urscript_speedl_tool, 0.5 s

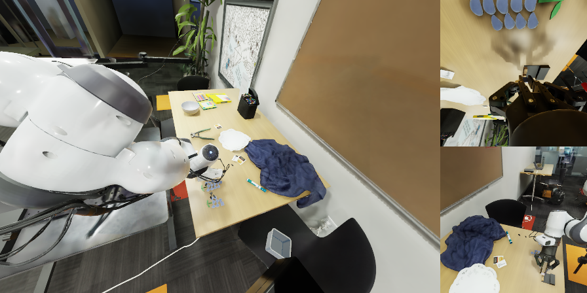R -41 713 502, -13 89 45, -95 1 -30, 21. Camera 754, 7 73 68, 99 -10 0

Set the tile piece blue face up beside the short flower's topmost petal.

speedl(in_tool([0.000, 0.001, 0.002, 0.00, 0.00, 0.00]), a=5)
rq_move(255)
